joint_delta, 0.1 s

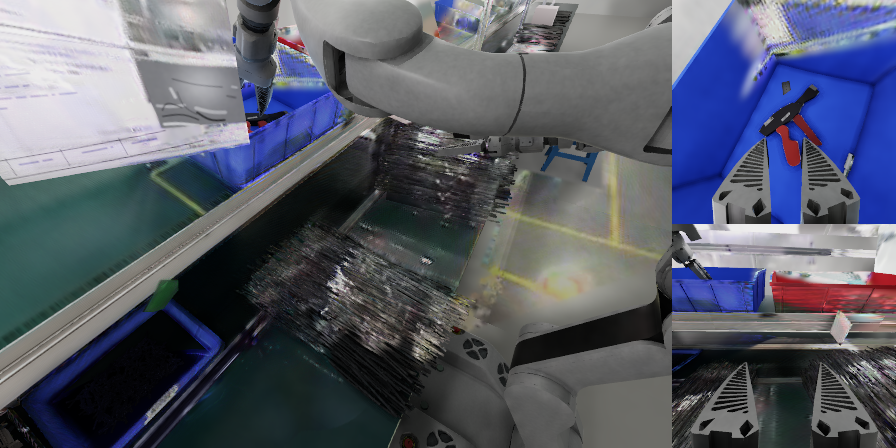R joints -127 4 8 -163 5 -16 7, 357 -262 383, 94 -1 -35, 0 -100 1, 119. L joints -38 27 69 -70 -8 60 -59, 783 96 520, 52 -24 -82, -82 -43 -39, 61. Base. Camera 150 665 818, 42 -64 -64, -84 -55 0

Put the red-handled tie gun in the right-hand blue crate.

R500500500500500500500499 L510545488399506496518509 B500500500
